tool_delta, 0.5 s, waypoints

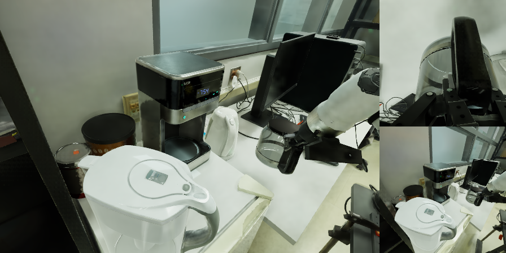R 382 409 527, 1 88 48, -100 1 1, 29. Camera 653, 4 55 83, 100 -7 0

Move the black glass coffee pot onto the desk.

R515488578505500511471
